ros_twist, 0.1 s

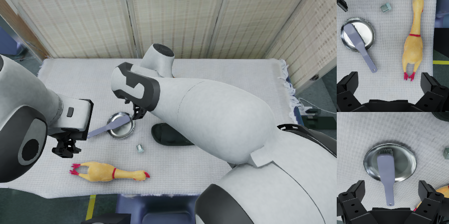R 504 150 133, -21 43 -88, -89 -45 -1, 74. L 339 249 309, 3 1 -100, -100 0 -3, 85. Camera 194 -10 832, 40 0 -92, 3 -100 1

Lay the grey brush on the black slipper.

right_twist: {linear: {x: 0.009, y: 0.033, z: -0.022}, angular: {x: -0.01, y: 0.02, z: 0.05}}
right_gripper: {position: 0.074}
left_twist: {linear: {x: 0.000, y: 0.000, z: 0.000}, angular: {x: 0.00, y: 0.00, z: 0.00}}
left_gripper: {position: 0.085}
